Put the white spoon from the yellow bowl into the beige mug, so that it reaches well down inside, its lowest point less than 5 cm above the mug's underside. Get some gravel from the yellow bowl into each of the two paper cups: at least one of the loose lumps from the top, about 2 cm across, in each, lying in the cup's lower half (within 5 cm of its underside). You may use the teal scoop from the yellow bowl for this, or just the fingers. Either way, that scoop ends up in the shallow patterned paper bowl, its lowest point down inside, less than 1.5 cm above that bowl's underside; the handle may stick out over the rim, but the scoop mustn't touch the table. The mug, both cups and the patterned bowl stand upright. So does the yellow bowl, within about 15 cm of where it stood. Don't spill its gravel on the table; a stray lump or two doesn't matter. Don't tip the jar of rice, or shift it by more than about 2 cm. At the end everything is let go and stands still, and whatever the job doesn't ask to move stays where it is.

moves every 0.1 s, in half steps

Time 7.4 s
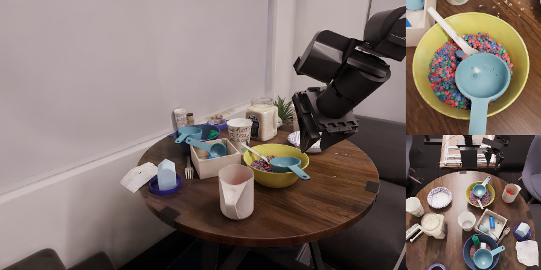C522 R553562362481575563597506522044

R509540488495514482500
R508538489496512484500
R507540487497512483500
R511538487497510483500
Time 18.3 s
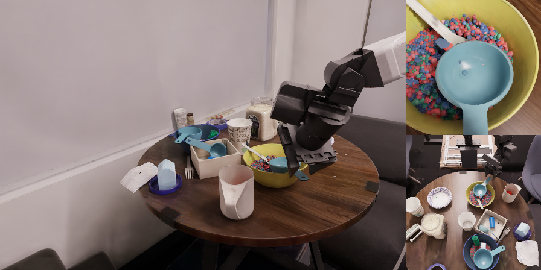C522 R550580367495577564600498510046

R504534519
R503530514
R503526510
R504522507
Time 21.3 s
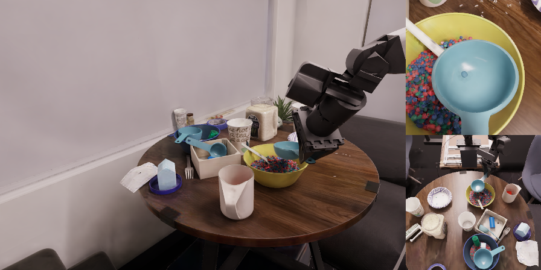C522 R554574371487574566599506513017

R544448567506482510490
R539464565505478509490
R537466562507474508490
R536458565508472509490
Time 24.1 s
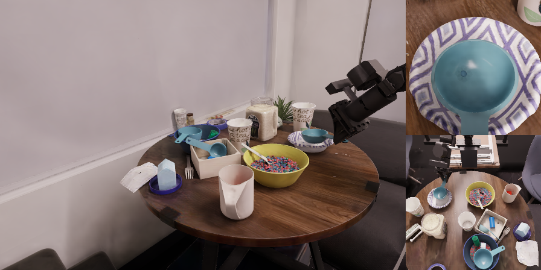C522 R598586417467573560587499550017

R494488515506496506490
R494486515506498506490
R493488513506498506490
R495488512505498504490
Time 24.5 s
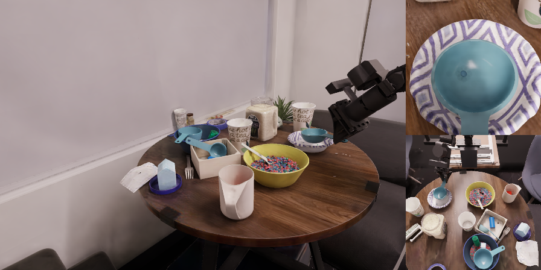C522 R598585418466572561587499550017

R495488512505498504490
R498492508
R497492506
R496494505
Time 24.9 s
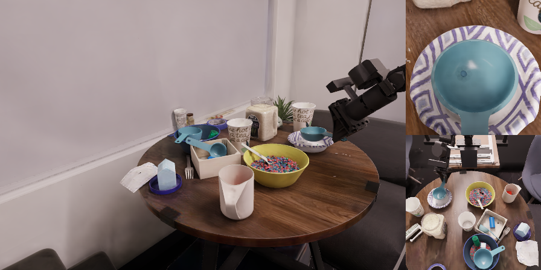C522 R597585419464570561586500551017

R497496502
R498496501
R498496501
R498496501
R498496501
R498496501
R498496501
R498496501
R499496503
R498496501
R498496501
R499496503
R499496503
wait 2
R499512503
R498528505497500499490
R498542505
R502554503
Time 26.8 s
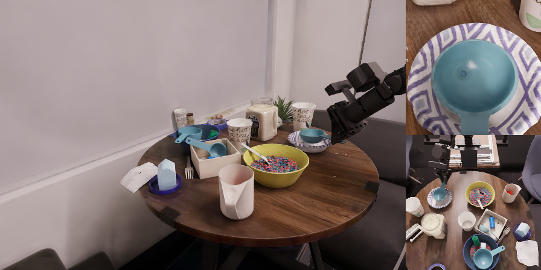C522 R597588419464571561586500551017

R501538502
R503524498
R506518494497500499521
R507518492496500497521
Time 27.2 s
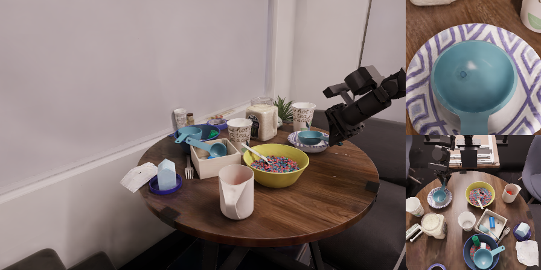C522 R596589421464570562586500551019

R508518489496500497518
R508520489
R508492486
R511466482
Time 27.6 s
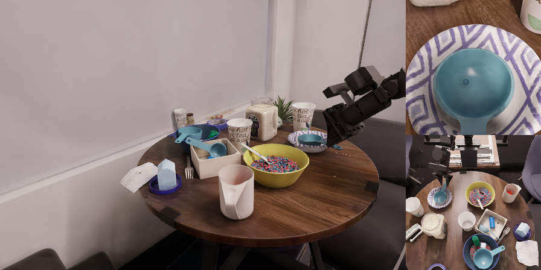C522 R596589421464570562586499551039

R499428473495496498500
R485390465497492499500
R454380466505486504500
R428392465508480507500
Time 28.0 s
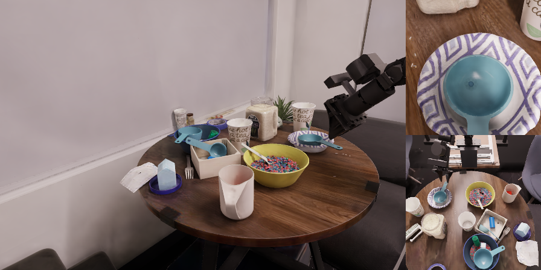C522 R594579419462570561585499553039

R415426456505476504500
R415462447499476503500
R419472449499478503500
R421474457500478504500
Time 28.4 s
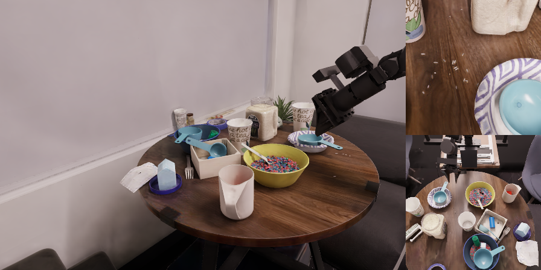C522 R580575413454568557577499564039

R414472461501478506495
R410474466503476505495
R408482467503478505500
R406488468502476503500
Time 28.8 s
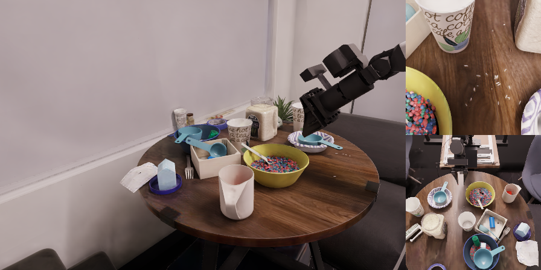C522 R567573407446566552569500572032

R404486469503476505500
R408480476504478507500
R432476481506484506500
R441476485506486506500
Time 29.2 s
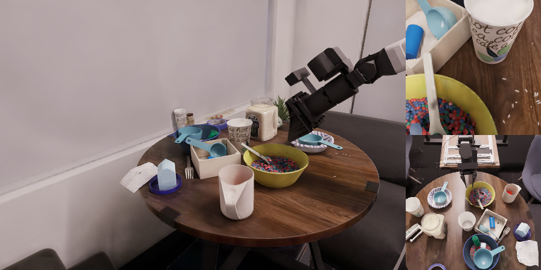C522 R556573403440565546561500579032

R446478489506486506500
R446478489506486506500
R447480488504488507500
R455480489504488507500
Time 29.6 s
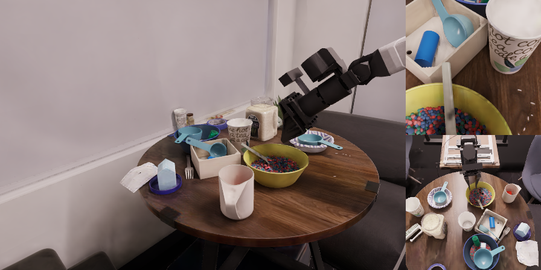C522 R551573401437564544557500582032

R458480491504490507500
R462480494505492504500
R463480491505492504500
R463480491505492504500
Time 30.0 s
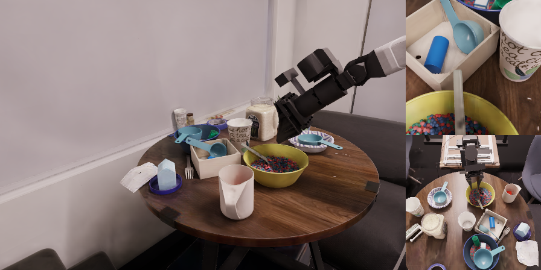C522 R547572400435563543555500584032

R466482492503492505500
R472482495503494505500
R477482497503496505500
R479482496502496503500
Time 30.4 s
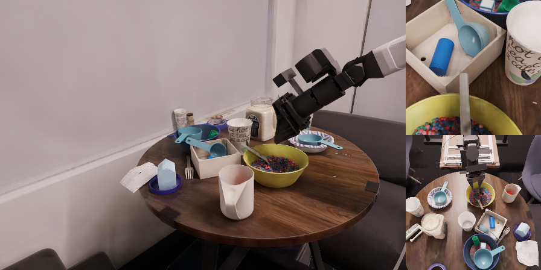C522 R546572400434563542554500584032

R479482496502496503500
R479482496
R481484495
R485488494
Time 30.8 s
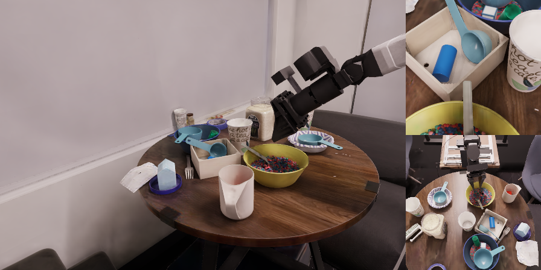C522 R544570400433561542553500585032

R493494495
hold
R503504501
R504506500
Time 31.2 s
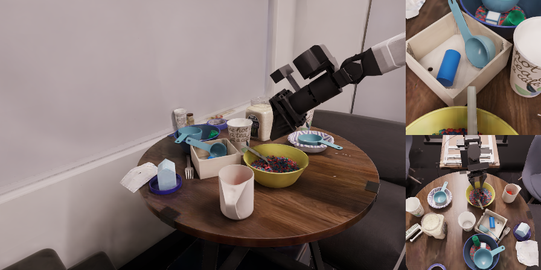C522 R543570400432560542552500585032

R503506498
R503504498
R504502500
R504502500
R504502500
R504502500
R504502500
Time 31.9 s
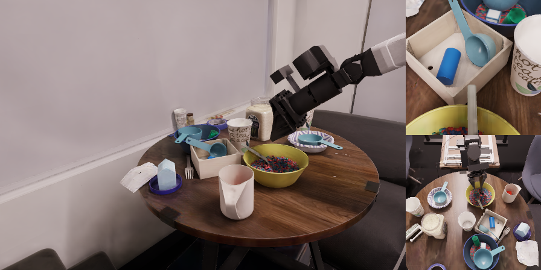C522 R543570399432561541552500585032

hold
hold
hold
R481502515499498503500
R462506530497496504500
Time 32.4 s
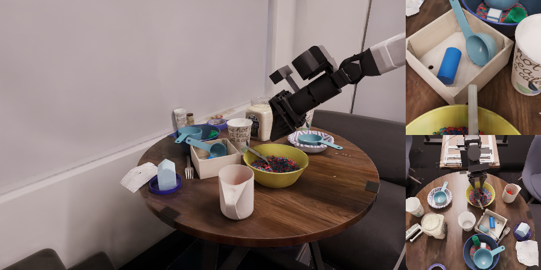C522 R541570400432561541551500586032

R441510547495496507500
R435514552495494507500
R456514541494496506500
R462516538494498506500
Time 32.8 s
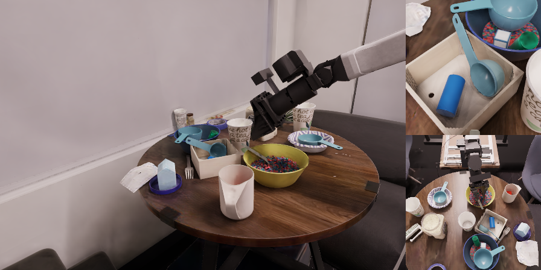C522 R530572407428559537548503588032

R463516537493498504500
R462512535494498506500
R472524520492498502500
R487534505490500499500
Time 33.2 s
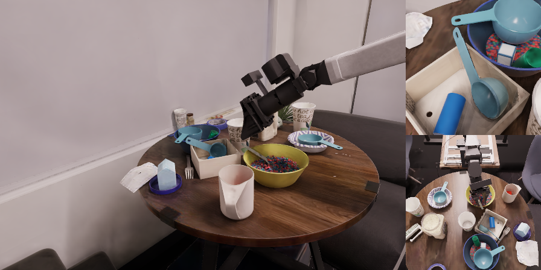C522 R524573411426557535546505589032

R492538498491500496500
R494536497491500496500
R494526497492500498500
R495520498
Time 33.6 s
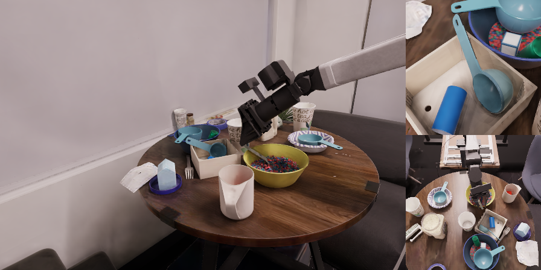C522 R523578411427560532545507589032

R496518500
R497520502498504501500
R496524505
R497526506
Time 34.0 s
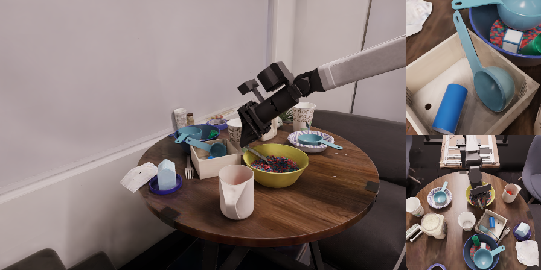C522 R523579411427561532545507589032

R498524508
R497520506
R494514506
R495512507
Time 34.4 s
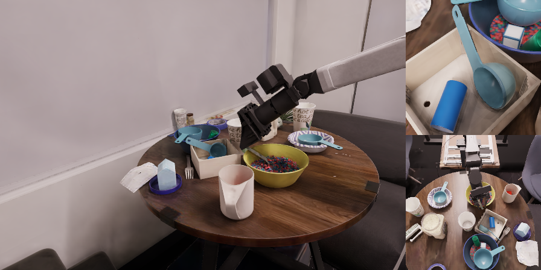C522 R523581411428561531545507589032

R495510507
R495510507
R497510506
R500510504
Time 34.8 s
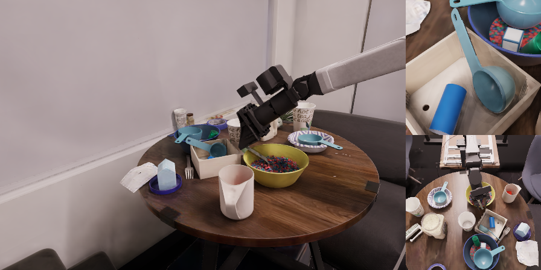C522 R522581412427560532545508589032

R501510502
R503510498
R503508498
R504506500
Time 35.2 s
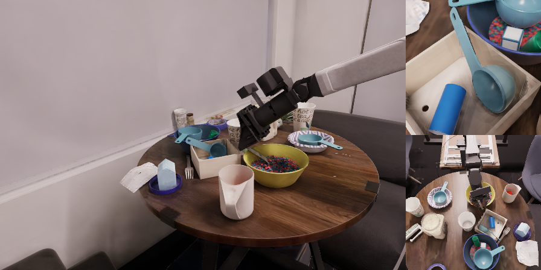C522 R522582412427560532546508589032

hold
hold
R502500499499500498467
R502500499499500498467
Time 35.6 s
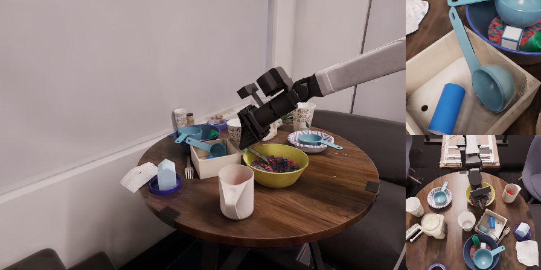C522 R522582412427560533546508588014

R502500499499500498480
R502500499499500498492
R502500499499500498492
R502500499499500498492
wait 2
R502478499500500500492
R503454496502498503492
R500418488505498509492
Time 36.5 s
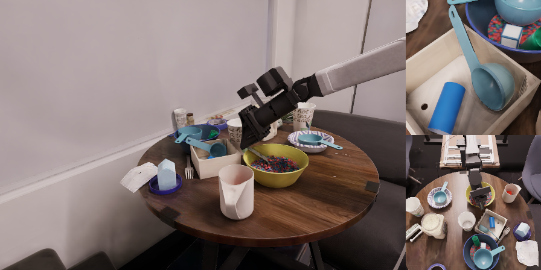C522 R522582412427560532546508588008

R495382480510496517492
R485348458517494530492
R488352466517496530492
R473334448524494542492
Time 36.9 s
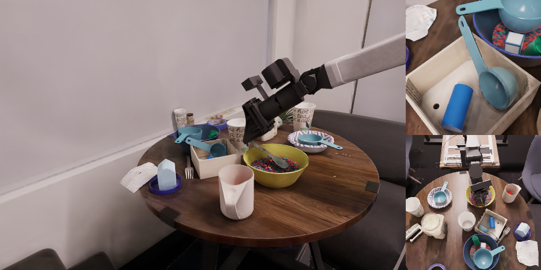C522 R523574408425557533546509589008

R466360464524494539492
R465358451526494543492
R460344442528494551492
R470358455525496545492
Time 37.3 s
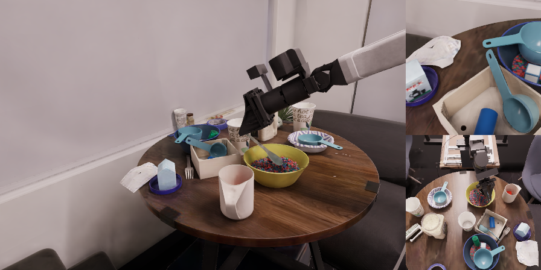C522 R519565400417545534542508591008

R466332448529494552492
R473350469525496545492
R476340456527496549492
R471330441530496554492
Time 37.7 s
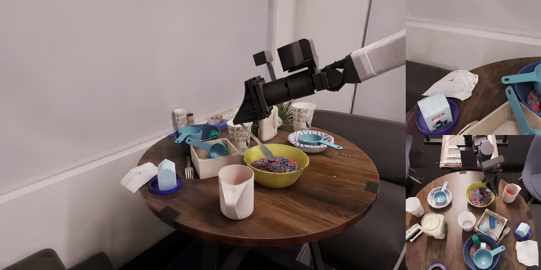C522 R515555395412532535539507592008

R480352447525496545492
R475338436528494551492
R486360459522496543492
R486376451523498545492
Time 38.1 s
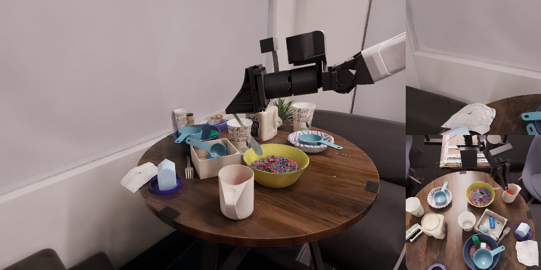C522 R510543387407514534535504594008

R481388437524498546492
R477398423524496546492
R485400437520496539492
R489408451519498538492
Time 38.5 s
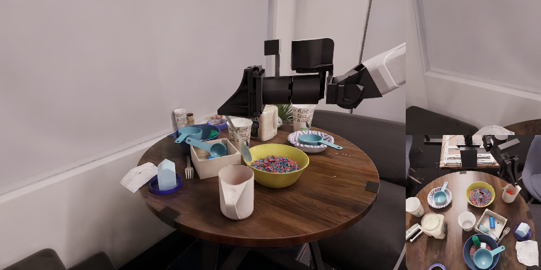C522 R505541377405503532532502595008

R495420466517502534492
R498440469514502529492
R498454471512502525492
R495462466512500521492
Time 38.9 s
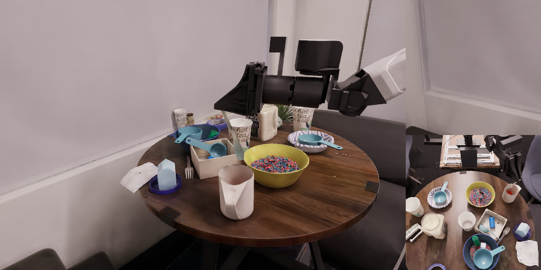C522 R503536373406492532532501595008

R495468471511498519492
R496478477509500516492
R497486483510500513492
R496494481509500511492
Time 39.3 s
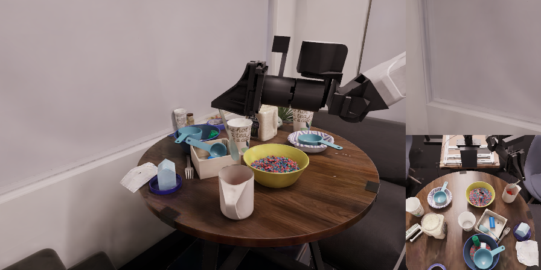C522 R501534370406486532532501595008

R495494480509500511492
R496492481509500509492
R501486486509500509492
R504482491508500507492
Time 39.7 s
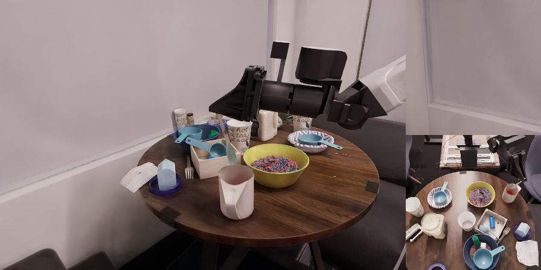C522 R500535368406485532532501595008

R506482494507500508492
R506484494507500508492
R505484493507500508492
R503484494506500506492
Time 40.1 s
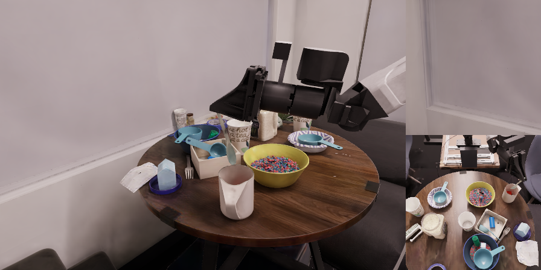C522 R501535368407483532532500595008

R502484495505500504492
R502486495
R503490496
R502494499
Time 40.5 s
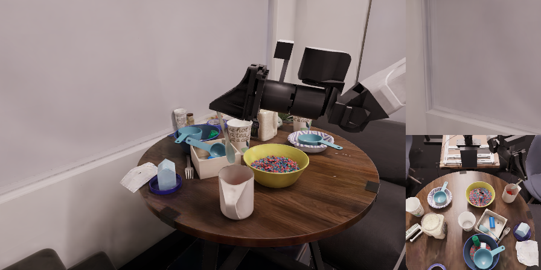C522 R501534367407481531532499595008

R503494501
R503494501
R503494501
R503494501
R503496501
R502496499
R503494501
R503494501
R502494499
R502494499
R502494499
R502494499
R502494499
R502496499
R502496499
hold
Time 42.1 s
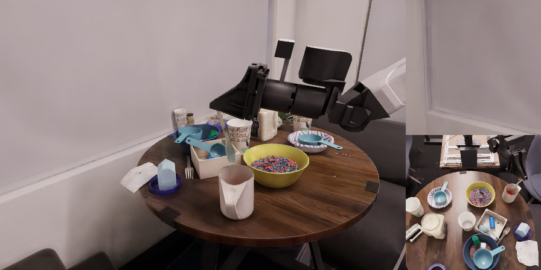C522 R501533367407480531532499595008

hold
hold
R500504500
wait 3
R500530500
R500556500
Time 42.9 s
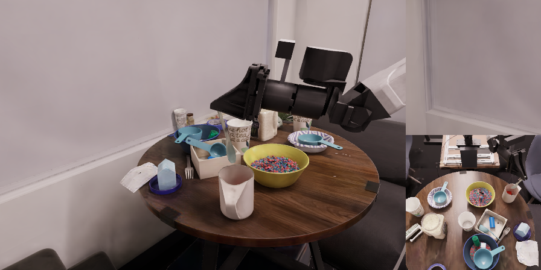C522 R501534367407481531532499595008

R500574500
R497574502
R491572505
R489566504
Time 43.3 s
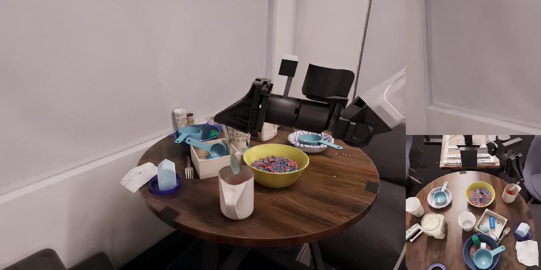C522 R503542367407482531532499595008

R489562504
R490554503
R490552503
R491556505
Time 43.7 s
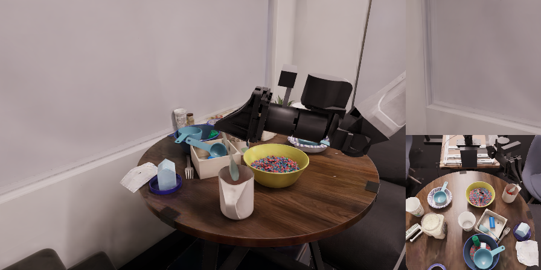C522 R502546367407480531532499595008

R491558505
R493556504
R493556504
R493556504
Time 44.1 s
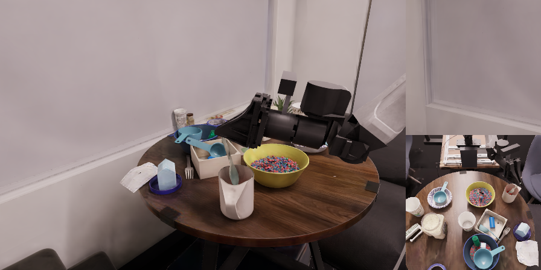C522 R502549367407480531532499595008

R493552504
R493546504
R493540504
R493536504
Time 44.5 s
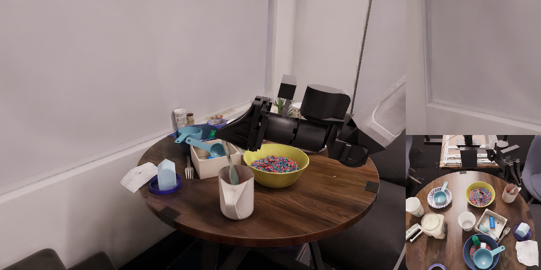C522 R502550367407480531532499595008

R493538504
R493540504
R495536503
R497522502
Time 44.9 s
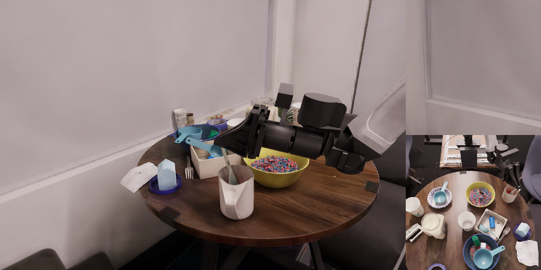C522 R502554367407481531532499595008

hold
R500492500
R500494500
hold
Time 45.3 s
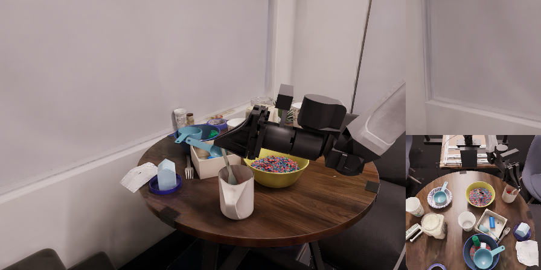C522 R502555367407480531532499595008

hold
hold
R498500501500498500518
R498500501500498500518
R499500498500498500517
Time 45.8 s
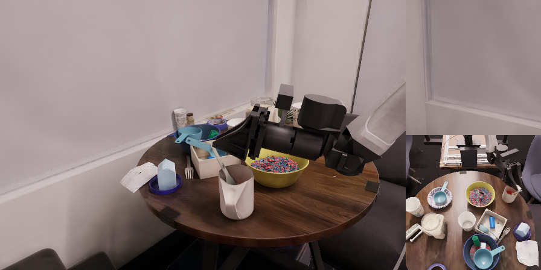C522 R502555367407480531532499595027

R498498497
R523498492499500498500
R548496484
R575496486492504486500
